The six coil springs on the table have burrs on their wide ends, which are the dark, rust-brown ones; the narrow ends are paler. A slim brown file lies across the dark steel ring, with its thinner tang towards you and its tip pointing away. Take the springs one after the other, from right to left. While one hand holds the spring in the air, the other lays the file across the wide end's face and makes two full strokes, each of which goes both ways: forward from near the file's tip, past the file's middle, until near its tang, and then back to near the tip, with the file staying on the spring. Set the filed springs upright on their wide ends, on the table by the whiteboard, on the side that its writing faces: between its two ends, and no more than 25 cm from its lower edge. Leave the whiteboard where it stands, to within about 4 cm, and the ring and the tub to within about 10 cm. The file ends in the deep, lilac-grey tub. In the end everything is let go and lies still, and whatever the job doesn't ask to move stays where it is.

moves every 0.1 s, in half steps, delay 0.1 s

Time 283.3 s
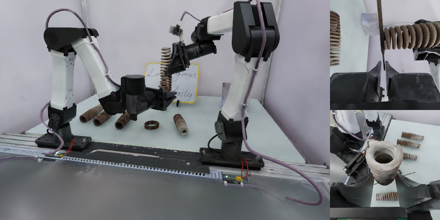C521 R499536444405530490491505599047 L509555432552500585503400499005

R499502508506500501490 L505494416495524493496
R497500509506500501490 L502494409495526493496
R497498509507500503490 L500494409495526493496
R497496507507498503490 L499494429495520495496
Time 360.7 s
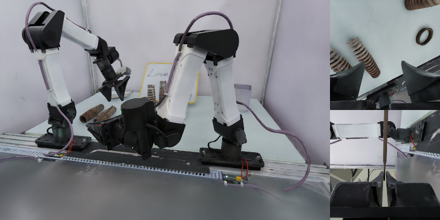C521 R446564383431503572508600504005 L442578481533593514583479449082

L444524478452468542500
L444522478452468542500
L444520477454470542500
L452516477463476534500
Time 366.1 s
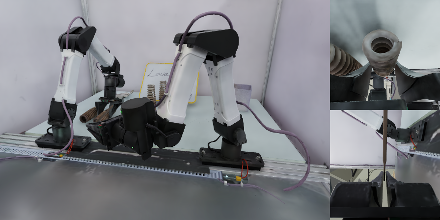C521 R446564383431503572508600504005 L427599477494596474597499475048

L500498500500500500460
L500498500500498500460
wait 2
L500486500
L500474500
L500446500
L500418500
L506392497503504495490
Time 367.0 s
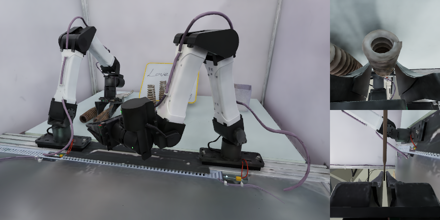C521 R446564383431503572508600504005 L427598477494596473597499475048

L509372493507508491490
L511362482508512487490
L522366472508522476490
L533378464509530468490
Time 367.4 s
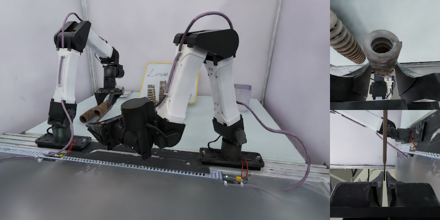C521 R446564383431503572508600504005 L428584479496598479596498472048

L542394459510536460490
L546406460513538455490
L551414464515540453490
L553422465517540451490
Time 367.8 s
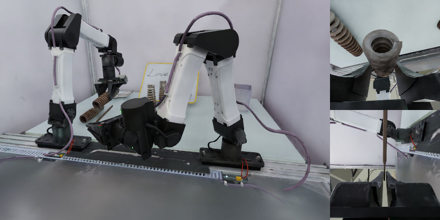C521 R446564383431503572508600504005 L433573476509599485589486456048

L555430463517540451490
L555436461517540451490
L556440459516540449490
L559442462518542447490
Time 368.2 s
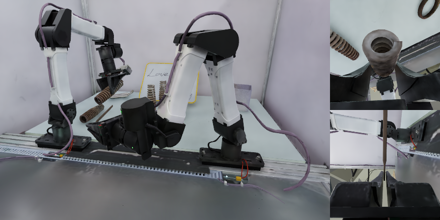C521 R446564383431503572508600504005 L438566471524597490576475440048

L561442466520542444490
L564444470522542444490
L568442471523542442490
L570442471523542442490
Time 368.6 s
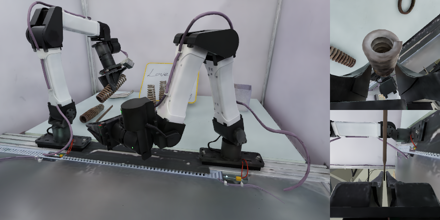C521 R446564383431503572508600504005 L443561466538592490559467427048

L573440472523542440490
L573438472525542437490
L573436472524544435490
L572434470526544435490
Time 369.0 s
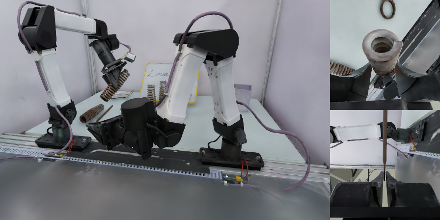C521 R446564383431503572508600504005 L449557463553584489540464416048

L574430470526544435490
L576428470526544433490
L576426468526546433490
L574424468526546431490
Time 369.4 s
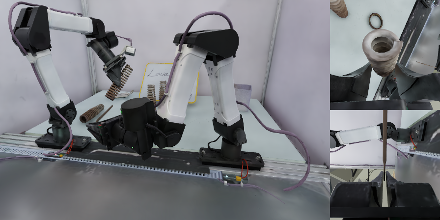C521 R446564383431503572508600504005 L455553459566574485518466408048

R499500522500506500496 L572424466526546431490
R499500543500512500496 L571420464525546429490
R499500571500518500496 L567420465526544431490
R501500593500524500496 L564420468524542433490
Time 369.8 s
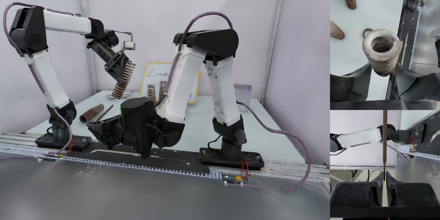C521 R446564387433503575508600503005 L461549455575562478496471404048

R503500597500526500496 L558422469523538438490
R509500594500524500496 L556422469521538438490
R512500591500524500496 L554422467521538440490
R514500589500524500496 L551420466521536440490
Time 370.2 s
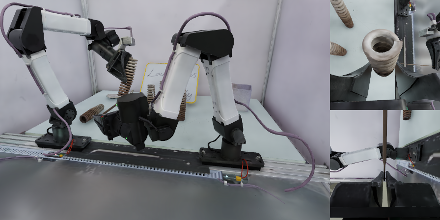C521 R447564402445503583508600502005 L465546453580553472480479404048

R519500592500524500496 L547422466519534442490
R521500592500524500496 L541424467516532445490
R522500590500524500496 L538426470516530447490
R526500587500524500496 L532430471511526454490
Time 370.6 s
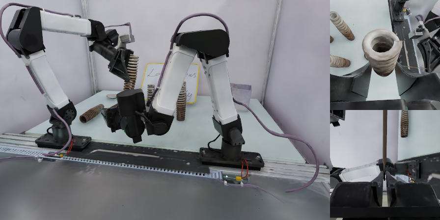C521 R449564416457503590508600501005 L469544451583546468470488405048

R527500579500522500496 L528434471508522458490
R525500567500518500496 L524436474506518463490
R521500557500516500496 L523438476505518465490
R516500540500510500496 L521440478505516467490
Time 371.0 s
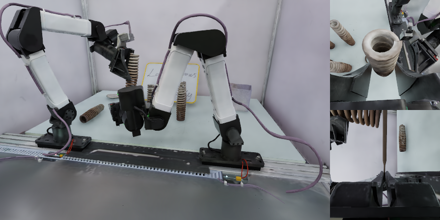C521 R453564428467503594508600500005 L470543450584543466466490406048

R515500532500508500496 L519440479505516467490
R513500528500508500496 L517444481505514469490
R513502528500506500496 L514450484502512473490
R512502526500506500496 L512462486499510480490
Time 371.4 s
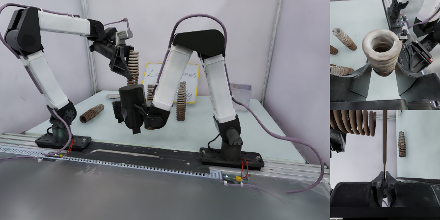C521 R454563432471503596508600500005 L471539449586537464463497407048

R512502524500506500496 L509476491496508486490
R511502520 L505484495497504492490
R511504520500506498496 L504490497
R511504519 L502494502
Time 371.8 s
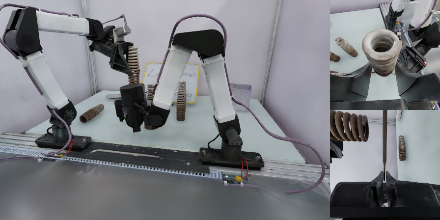C521 R456563435474502597507600500005 L472536447587531461459498409048

R508504513
R506504509
R505504507
R505504507
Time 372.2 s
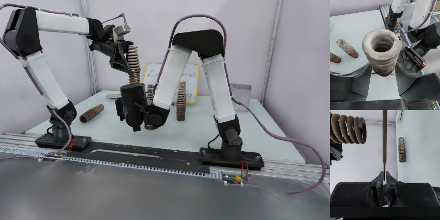C521 R456563436475502597507600499005 L472535448587531461459499409048

R505504505 L500504500
R503504504 L500504500
R502504500 L500504500
L498504502
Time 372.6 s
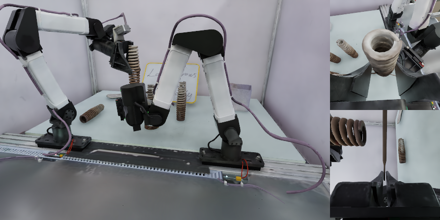C521 R457563437476502597507600499005 L472535447587531461459498409048

L498504502
L498504502
L498504502
L498504502
